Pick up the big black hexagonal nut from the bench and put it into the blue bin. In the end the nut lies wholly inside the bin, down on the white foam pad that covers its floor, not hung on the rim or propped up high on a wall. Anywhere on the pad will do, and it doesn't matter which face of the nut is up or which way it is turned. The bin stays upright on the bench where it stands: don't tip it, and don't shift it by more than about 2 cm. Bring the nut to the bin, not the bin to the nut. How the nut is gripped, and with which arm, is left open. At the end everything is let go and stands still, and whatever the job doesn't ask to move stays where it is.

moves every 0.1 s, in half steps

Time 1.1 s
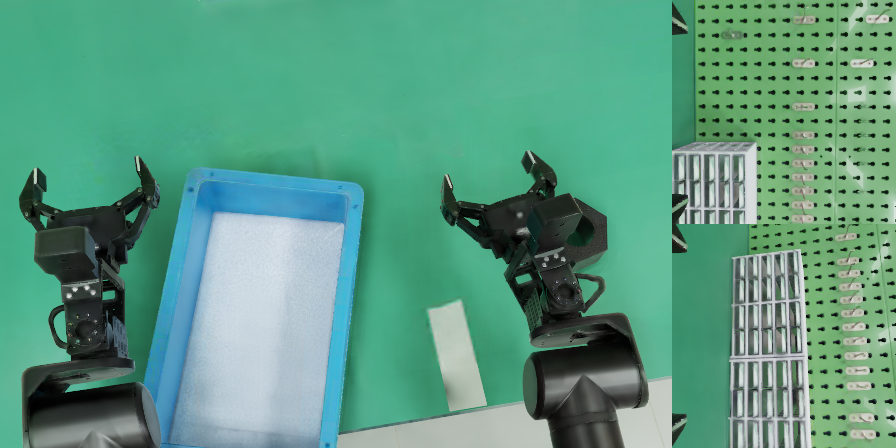C567 R545734377467504594594505533106e574723239 L430708364487492599599500513106e451722224

R509502495492502499500
R518504491487504496500
R533500485479506494500e549500488
R544504481471506491500e564498492
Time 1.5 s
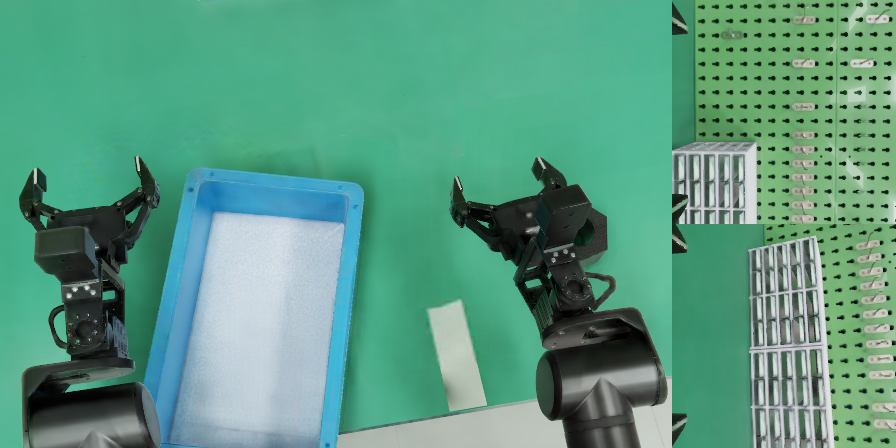C567 R549736375471518594596508528106e578723238 L430708364487492599599500513106e451722224

R542500477470504487500
R540500476469506489500
R546498477467508491500e545490520
R550494482467508491500e547486534
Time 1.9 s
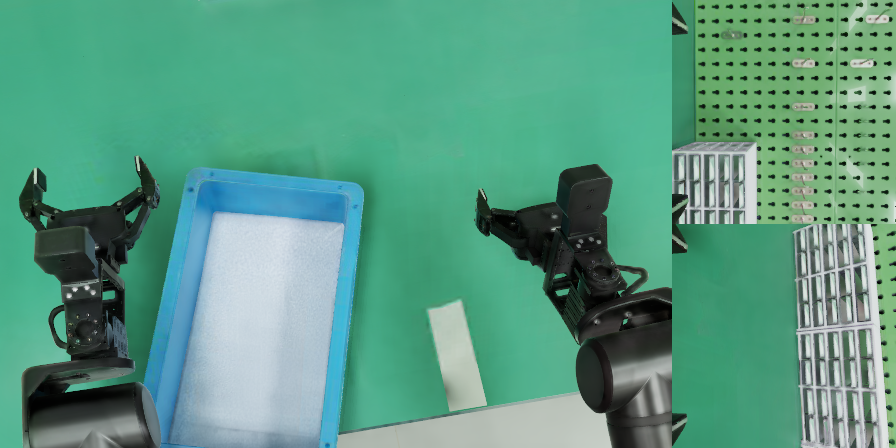C567 R558738369477544587597507522106e586722240 L430708364487492599599500513106e451722224

R551490484470506487500
R547492483469508491500
R547490485469510491500
R545490487471508491500e511480557
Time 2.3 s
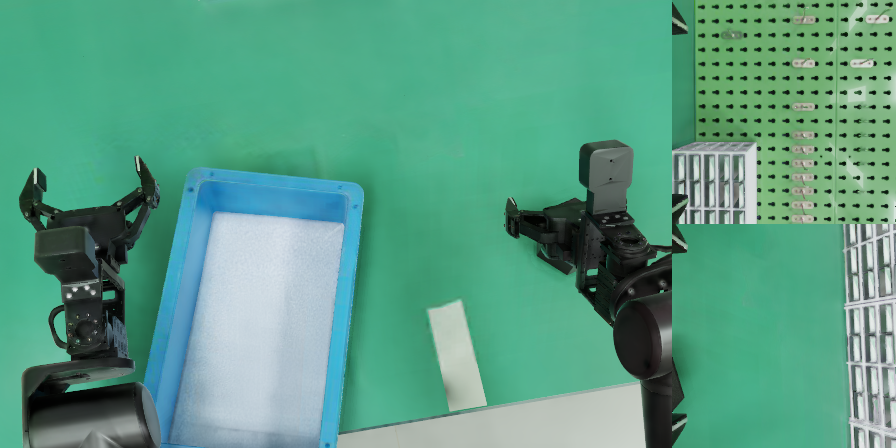C567 R567740364486565574599504515106e589719249 L430708364487492599599500513106e451722224

R525486496485504495500e518482537
R531492497487506494500
R528502490483506495500
R523496494484504497500
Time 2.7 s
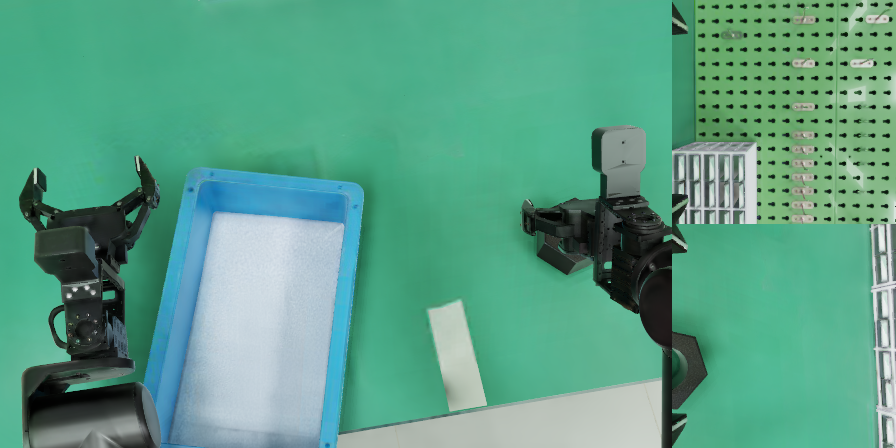C567 R572739362491574566599502512106e590716256 L430708364487492599599500513106e451722224

R519496497488504498500e530478529
R521498497488504496500
R527500496488504496500
R521498497490502496500
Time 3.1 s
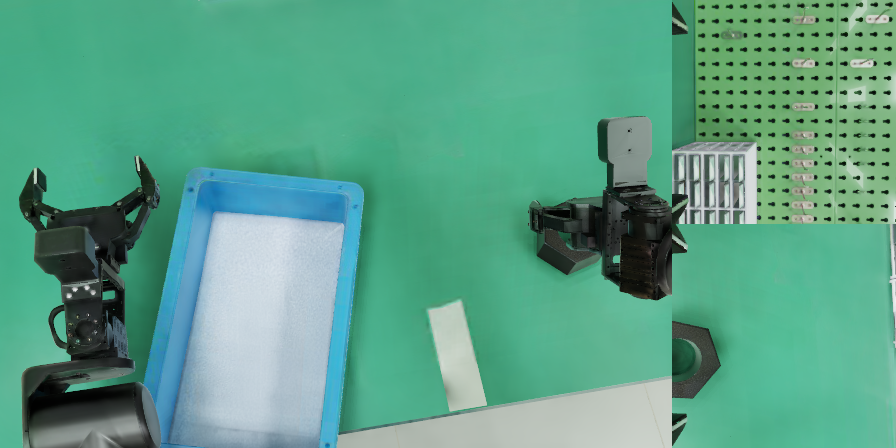C567 R575739361493580560600501510106e596712260 L430708364487492599599500513106e451722224

R521500497490502496500
R517502495490502496500
R511500498494502497500
R504500501
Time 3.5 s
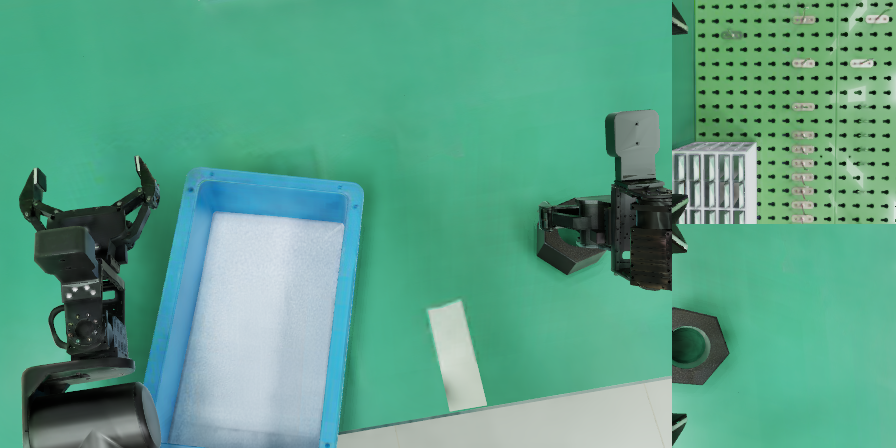C567 R578739360495583556600500508106e599709263 L430708364487492599599500513106e451722224

hold
hold
hold
R503510496500504500500
R506520491500506500500
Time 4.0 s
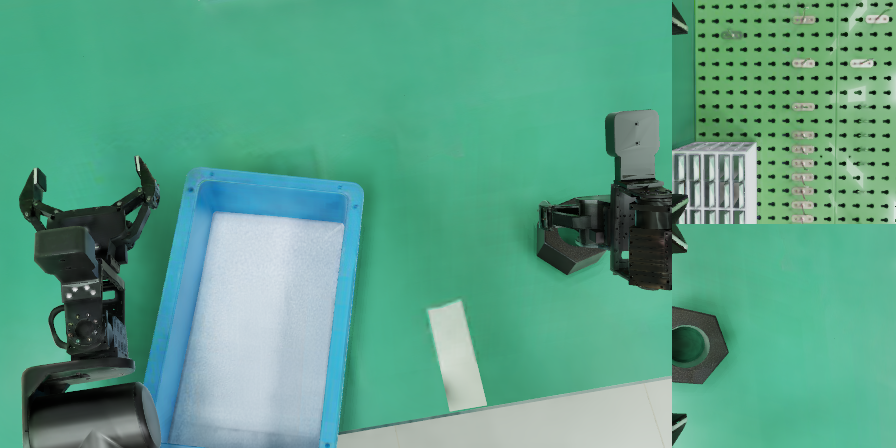C567 R578740360497583556600500507106e600709262 L430708364487492599599500513106e451722224

R505538481498510500500
R508548477498514500500e521514459
R506558477500516502500e528510456
R514566476498516498500
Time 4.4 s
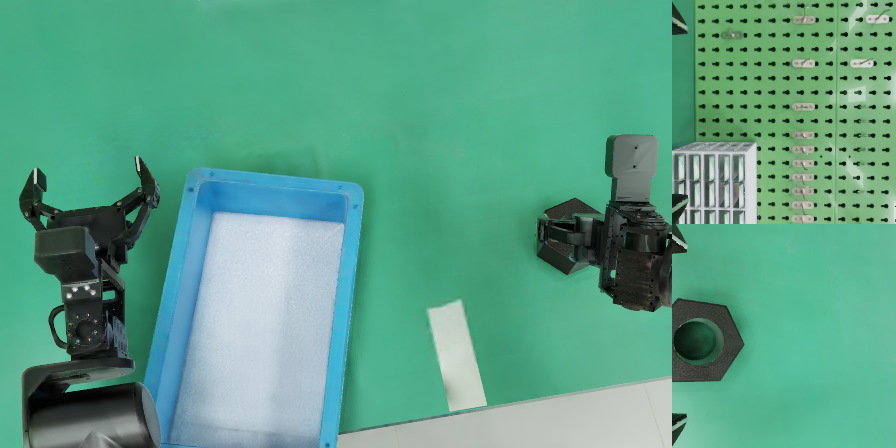C567 R580749357502582557600500496106e602712256 L430708364487492599599500513106e451722224

R507566481496512499500
R501562492498510502500
R503560509498506500500e509498495
R501558516e509492508
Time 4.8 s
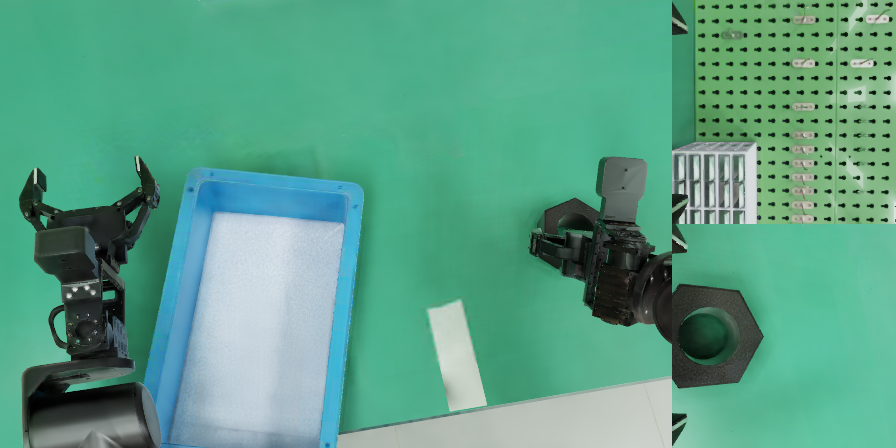C567 R581761357506583556599500490106e602713252 L430708364487492599599500513106e451722224

R505544521
R502534523
R501528518
R502524514
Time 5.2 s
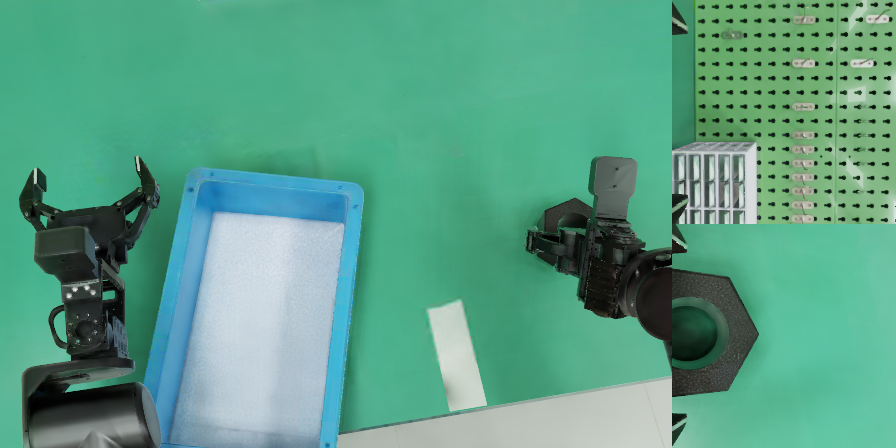C567 R582768361506583556599500490106e602712255 L430708364487492599599500513106e451722224

R501512508500500500460
R499502504500500500460
R500498502500500500460
R500500502500500500460
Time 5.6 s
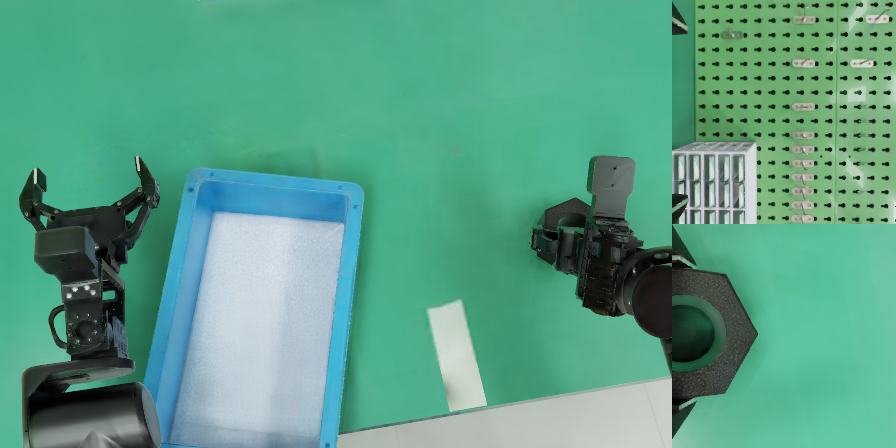C567 R582769362506583555599500490086e602712256 L430708364487492599599500513106e451722224

R500500502500500500460
R498500502500500500460
R496480499
R494460499500498502490
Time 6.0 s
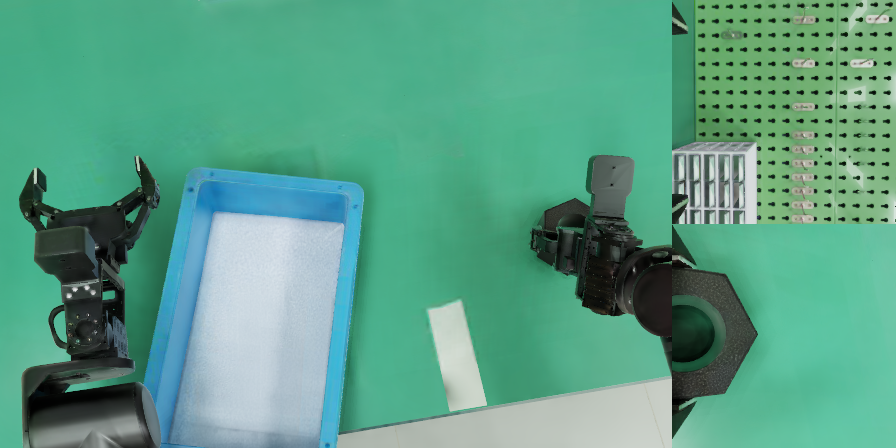C567 R581767361506584555600499490086e602711256 L430708364487492599599500513106e451722224

R474436498502484502490
R456424495502474500490
R446428493504468499490
R442436493504466499490
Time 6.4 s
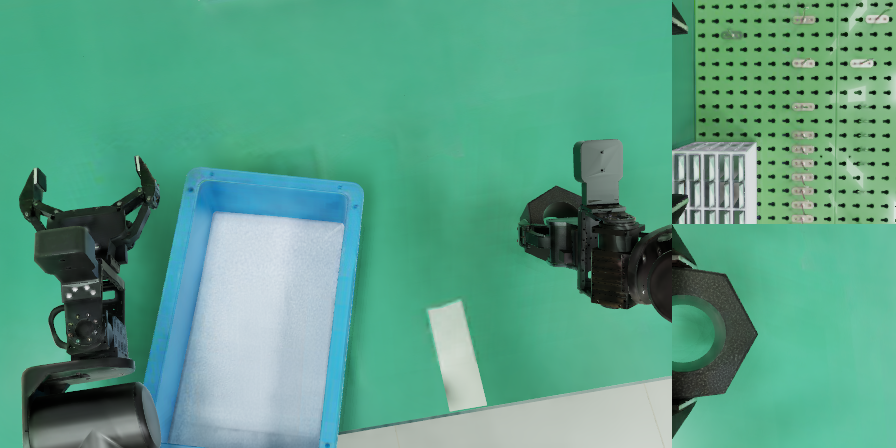C567 R572754359495583555600500509086e604709259 L430708364487492599599500513106e451722224

R439446488502464500490
R439448490502464500490e531462531
R441450490502464498490e535456536
R443454491501464496490
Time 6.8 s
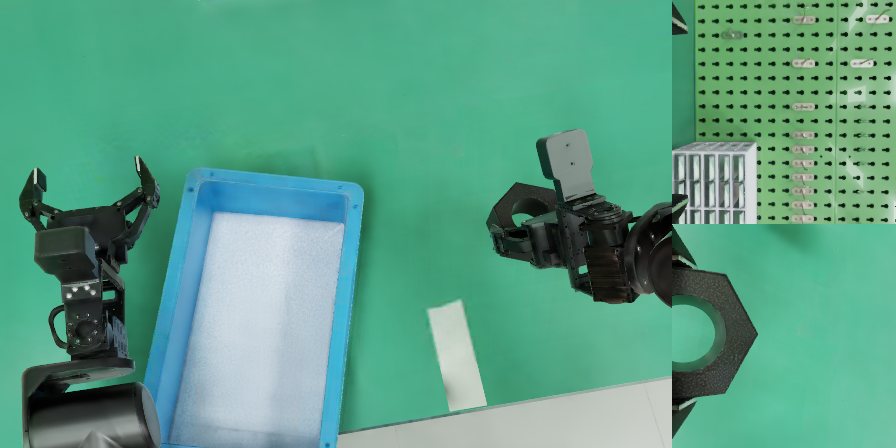C567 R559745356480583552594501534086e610702265 L430708364487492599599500513106e451722224

R441454488500466498490
R441454490502466500490e522452538
R455464493502474500490e527452531
R474474496503480496490
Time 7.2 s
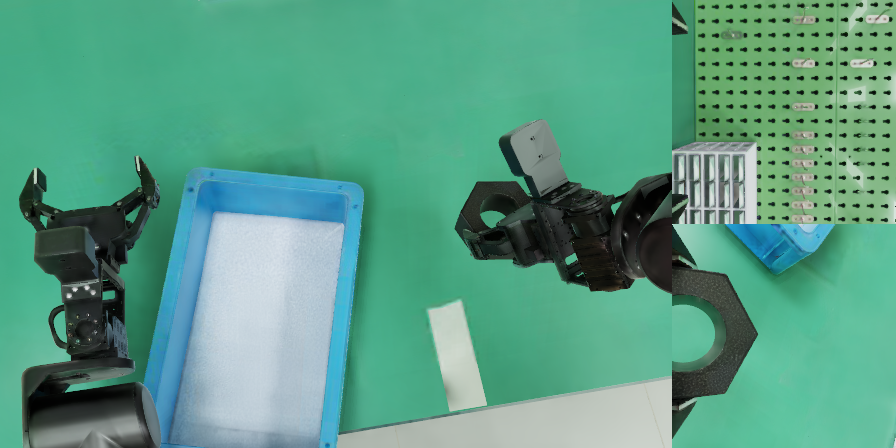C567 R548737354470583547585501553086e613695271 L430708364487492599599500513106e451722224

R486486498502490498490
R496492501
hold
hold
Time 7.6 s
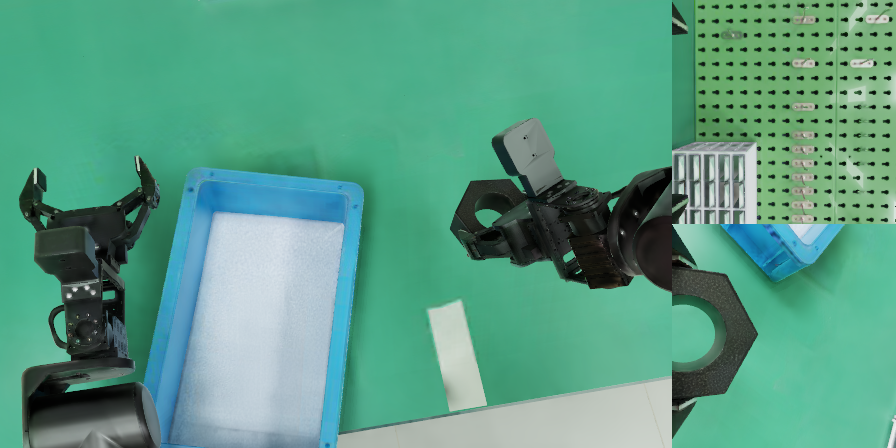C567 R547736354469583547583500555086e613694272 L430708364487492599599500513106e450722224

hold
R488498498500498500490 L490500496
R479498494500496500490 L481500491
R460496487500492500490 L464500484e450494482
R448496483500490500490e493486519 L455500480e435490477
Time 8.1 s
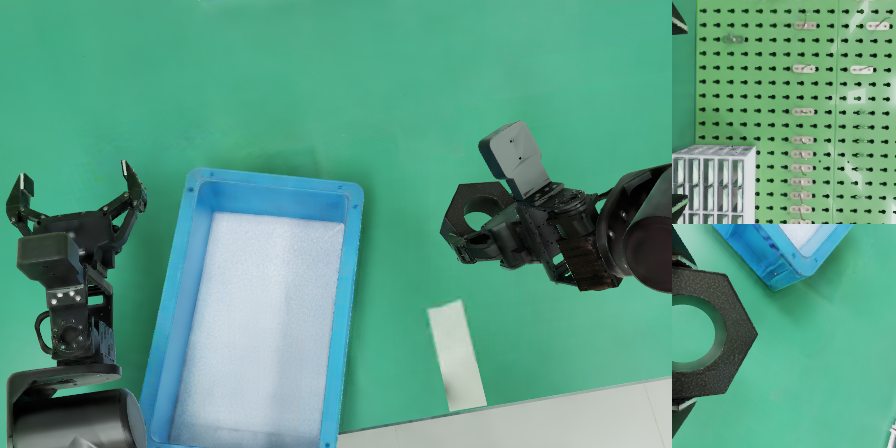C567 R542736352467583545581500558086e611694273 L425707362487491599599499513106e446722222

R438494482500488500490e492482523 L453502480
R448496485500490498490 L457502479
R446496485500490500490 L461500481
R442496482500490500490 L468498487e460490483
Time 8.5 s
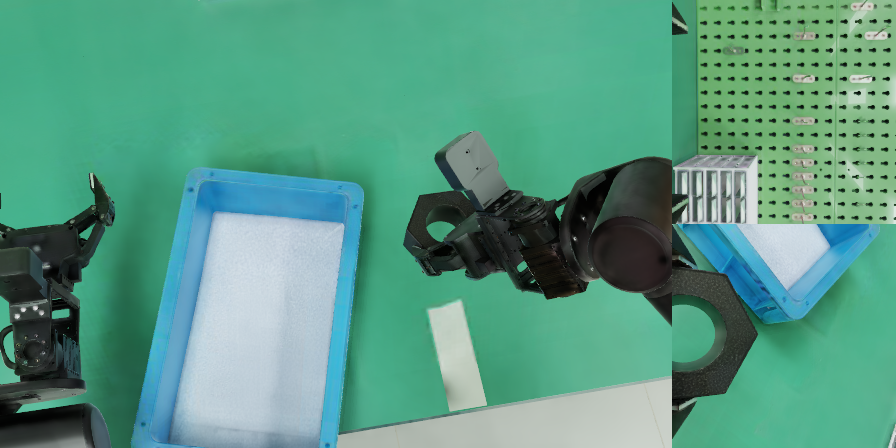C567 R531735349464583543577500564086e607692277 L417707358487492599599499513106e439721219

R442496484500490500490e482486523 L483500493e463488490
R440496484500488500490e484482524 L496504497
R448498485500490498490 L504504501
R444498485500490500490
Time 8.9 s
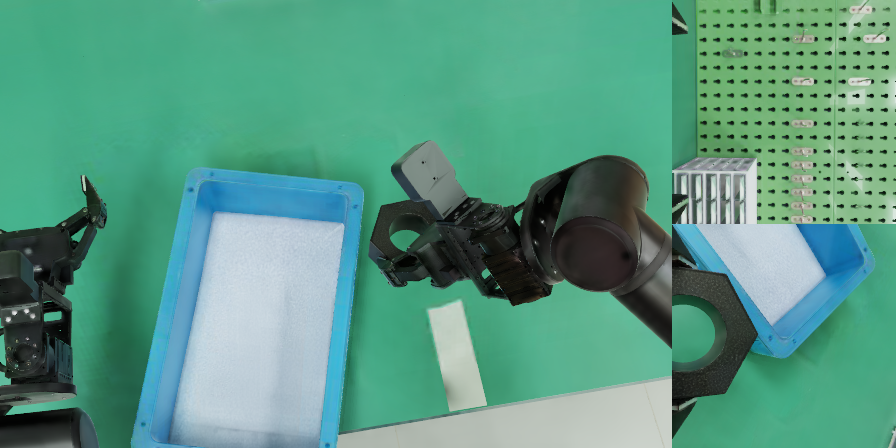C567 R519734345461583540572500569086e603691281 L415708358487492599599500513106e435719218

R440500482500490500490
R440500482500490500490e474488520 Le484494497
R440500482500488500490e476484522 Le482494497
R446500485502488498490
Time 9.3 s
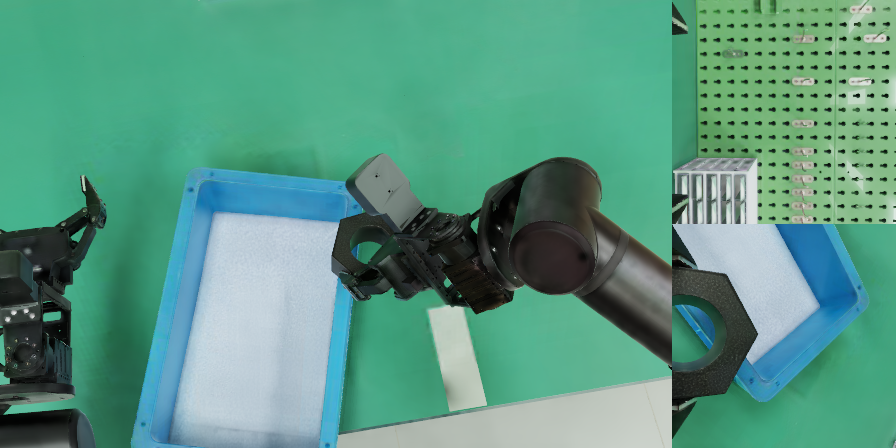C567 R508734342459583537567500574086e597690284 L415708358487492599599500513106e433719217

R442502484500490500490
R440504482500490500490
R442506482500490500490
R440506480500490500490e467490517
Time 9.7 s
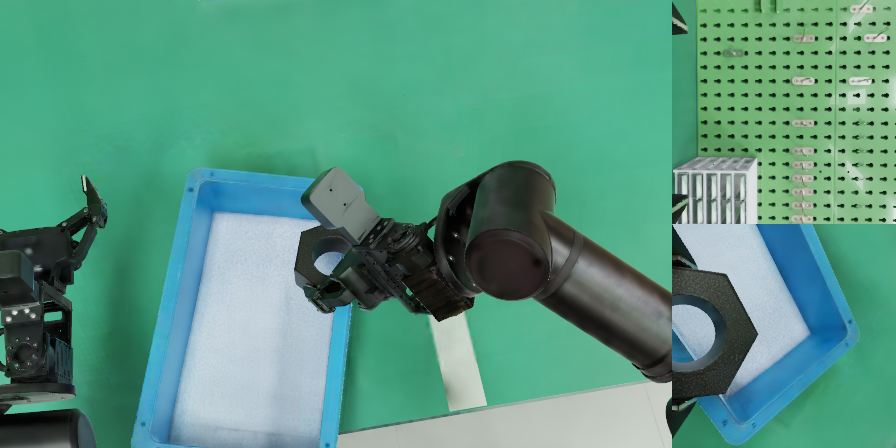C567 R496735338456583535562500579086e589690287 L416708358487492599599500513106e433719217

R442508482500490500490e467488517
R444510485500490500490
R444512483500490500490
R442514480500490500490
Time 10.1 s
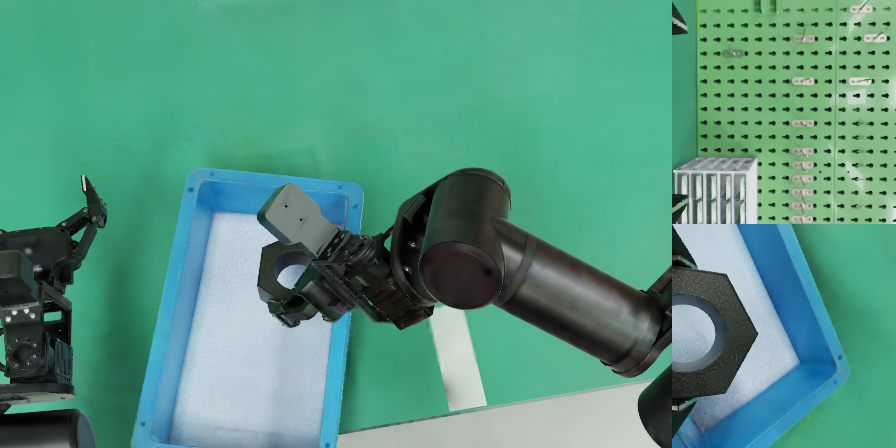C567 R485738335454583532556500583086e582689289 L415708358487492599599500513106e433719217

R444518483500490500490 Le488496498
R446522483500492500490 Le488496498
R450530484500492500490
R452534484498492500490e465494504
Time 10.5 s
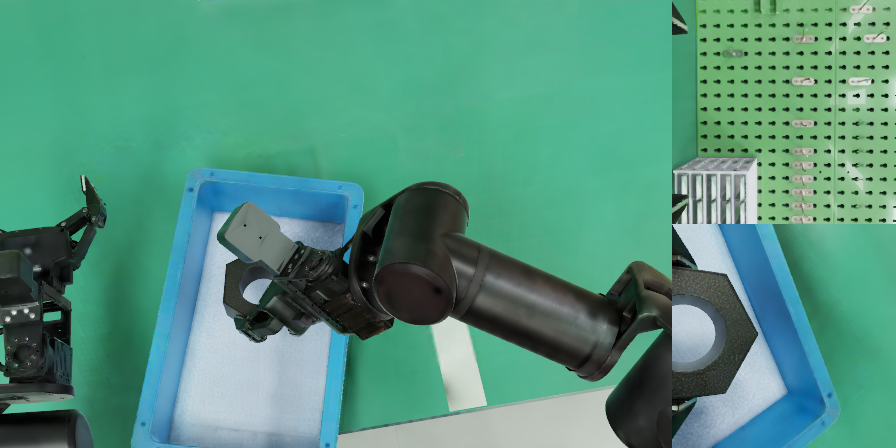C567 R475743332452583529551500586086e575689289 L415708358487492599599500513106e432718217

R462542486498494498490e469496503
R467546491
R475554492
R484556489
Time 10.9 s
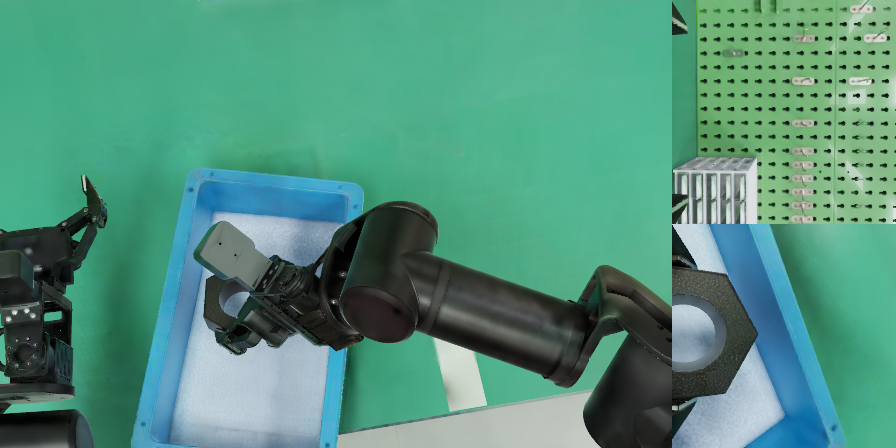C567 R469751331451583528550500587086e569690289 L416708358487492599599500513106e432718217

R493540491
R495534493
R492532497
R493536493
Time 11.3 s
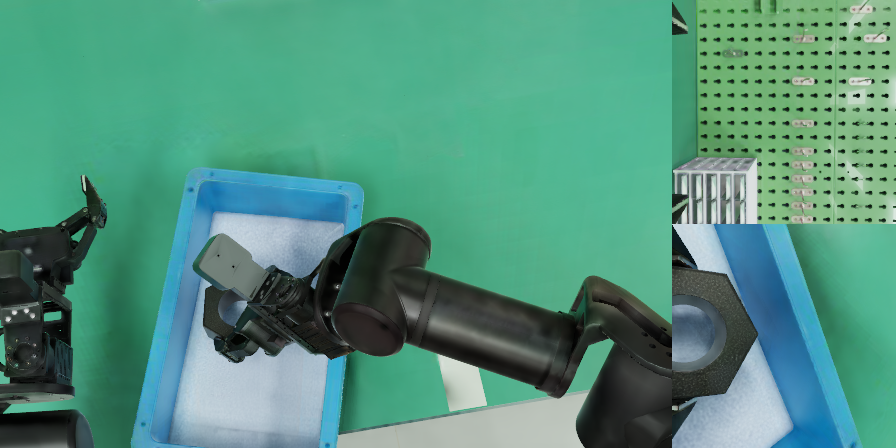C567 R468758330452583528550500587086e567691287 L415708358487492599599500513106e432718217

R493528493
R495522493e498496502
R497520495e499494504
R500518502
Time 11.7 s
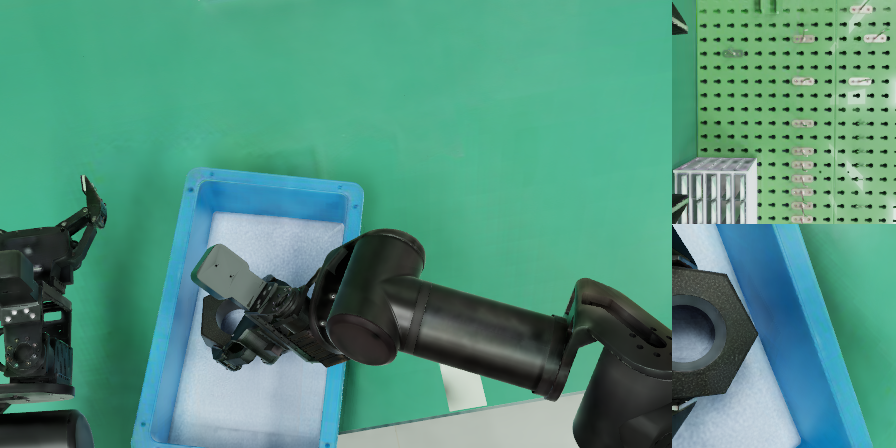C567 R467763329452583527550500587086e566691287 L415708358487492599599500513106e432718217

R500516502
R494514497
R496514497
R499510496
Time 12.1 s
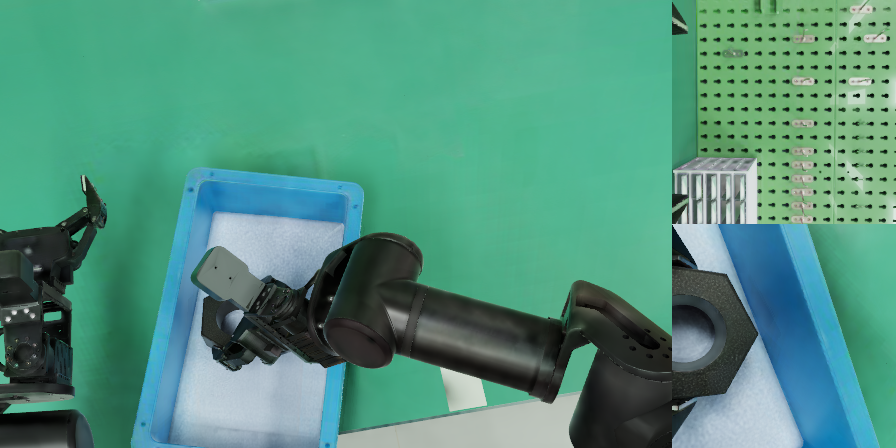C567 R466765329452583528550500587086e565692287 L415708358487492599599500513106e432718217

R499506496
R498502498
hold
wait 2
R500502498500498500520
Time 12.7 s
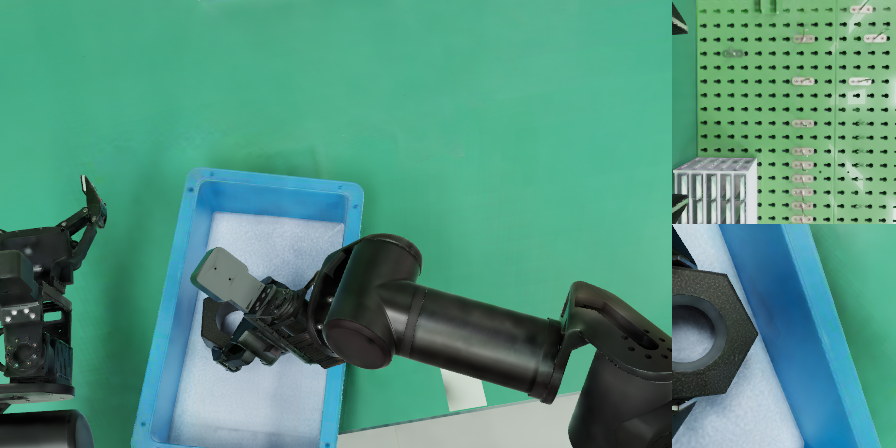C567 R466765329452583527550500587086e565692287 L415708358487492599599500513106e432718217

R500502498500498500520
R500500500500500500518
R502500502500500500507
hold
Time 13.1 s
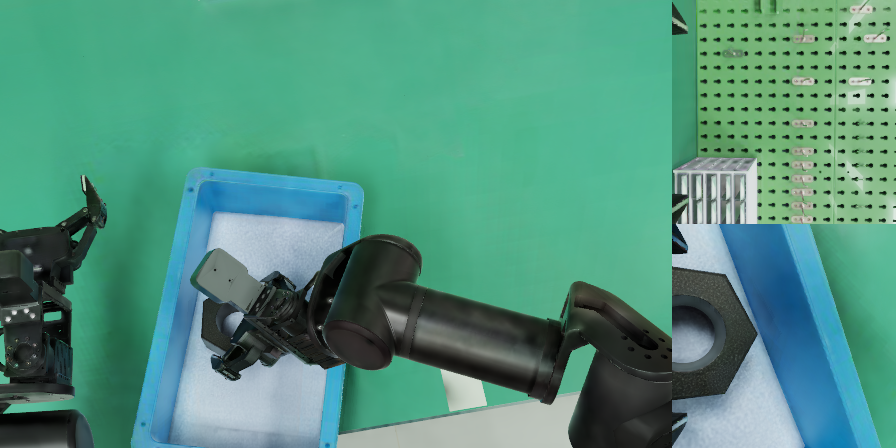C567 R466765329452583527549500587105e566692287 L415708358487492599599500513106e432718217

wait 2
R504482499
R509464495
R511432494
R515412492
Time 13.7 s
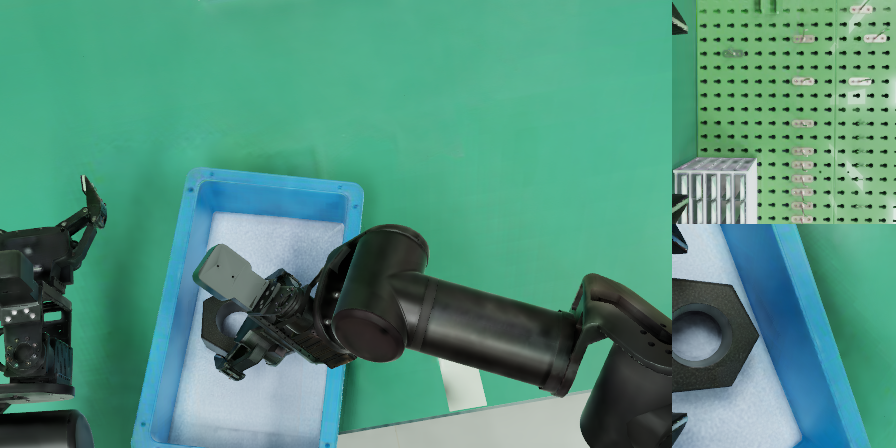C567 R468757327452584527549500587105e569690288 L415708358487492599599500513106e432718217

R517402495
R517402495
R513422496
R509440497
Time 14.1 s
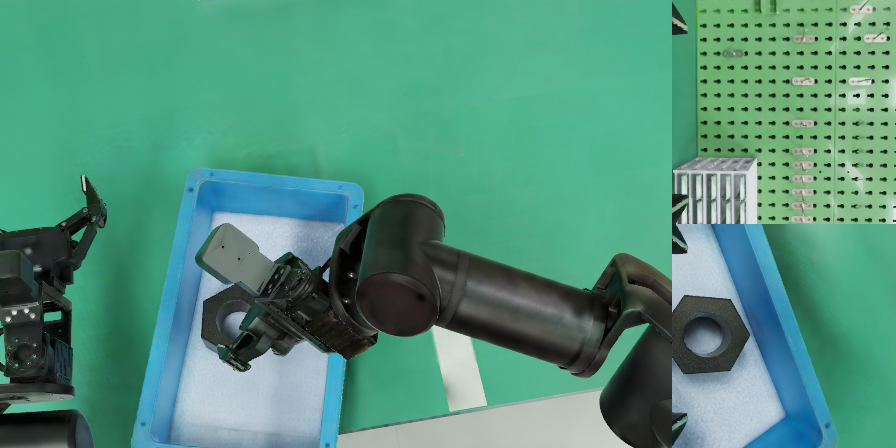C567 R472740326452583527549500587105e573687291 L415708358487492599599500513106e432718217

R504470499
R500488502
hold
hold
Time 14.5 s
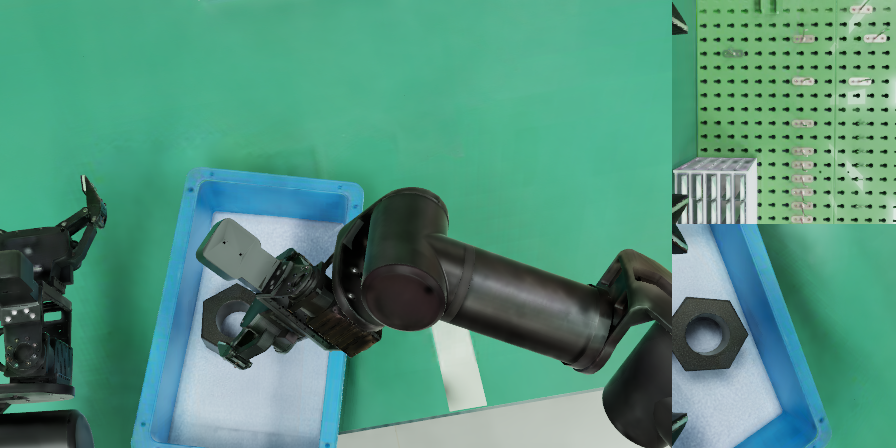C567 R472738326452583527549500587105e574686291 L415708358487492599599500513106e432718217

hold
hold
hold
hold
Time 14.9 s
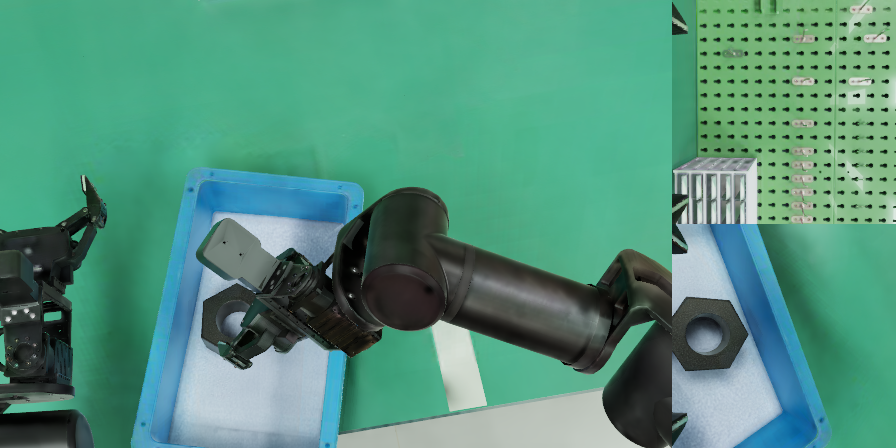C567 R472738326452583527549500587105e574686291 L415708358487492599599500513106e432718217

hold
hold
hold
hold
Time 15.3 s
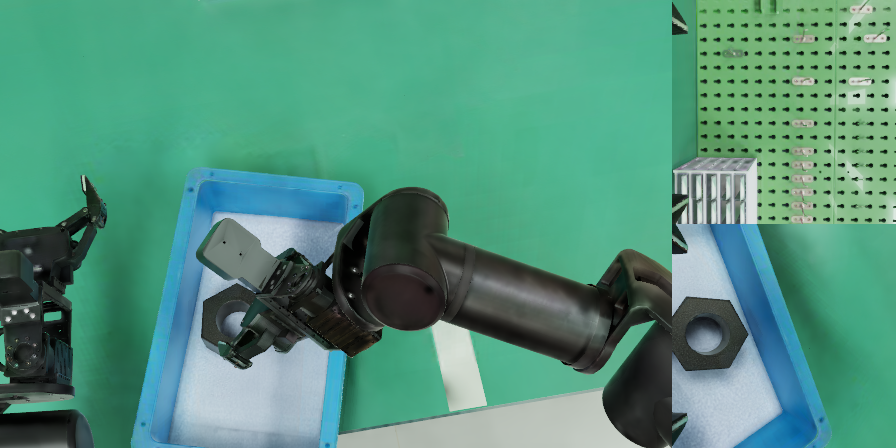C567 R472738326452583527549500587105e574686291 L415708358487492599599500513106e432718217

hold
hold
hold
hold
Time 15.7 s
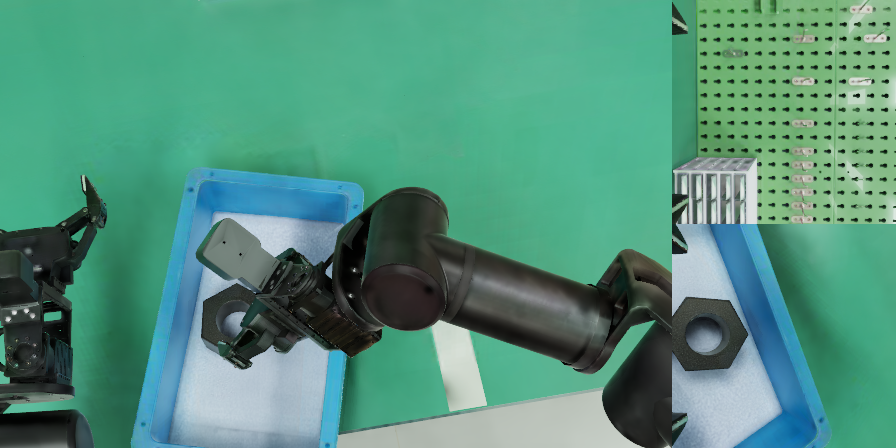C567 R472738326452583527549500587105e574686291 L415708358487492599599500513106e432718217

done
